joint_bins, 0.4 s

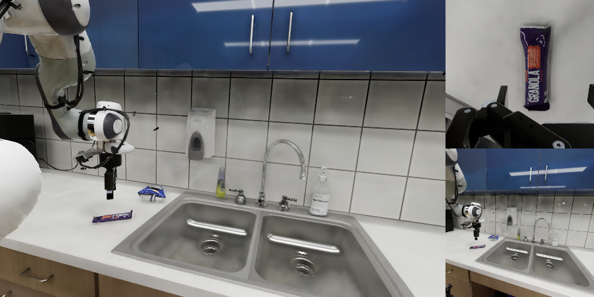R joints 27 25 -3 -113 2 138 75, 561 250 102, 0 1 -100, 81 59 0, 87. Camera -95 -349 433, 95 25 -16, 26 -96 5

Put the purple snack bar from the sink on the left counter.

128 128 128 128 128 128 128 255
